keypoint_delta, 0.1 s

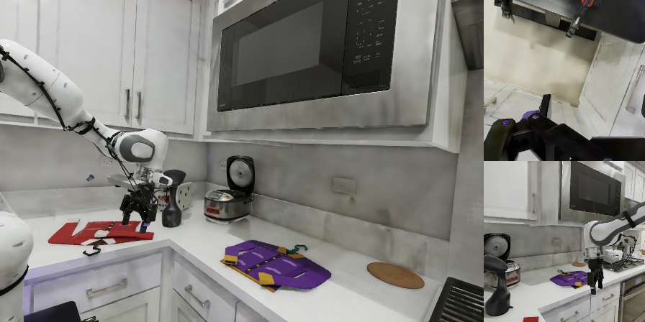R -353 289 788, -16 98 -12, -88 -9 47, 87. Camera 440, 0 4 100, 100 -7 0

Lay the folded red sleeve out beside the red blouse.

R466499534531491500511505455
